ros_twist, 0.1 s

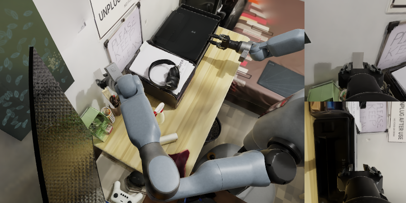R 633 -308 181, 93 35 -10, 9 3 100, 42. L 744 392 300, 79 7 -61, 6 -100 -4, 39. Camera 145 566 1141, 35 -30 -89, -65 -76 -1

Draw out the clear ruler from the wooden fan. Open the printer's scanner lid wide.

right_twist: {linear: {x: 0.037, y: 0.015, z: 0.092}, angular: {x: 0.03, y: -0.12, z: 0.00}}
right_gripper: {position: 0.042}
left_twist: {linear: {x: -0.009, y: 0.007, z: 0.164}, angular: {x: -0.01, y: -0.19, z: 0.01}}
left_gripper: {position: 0.025}
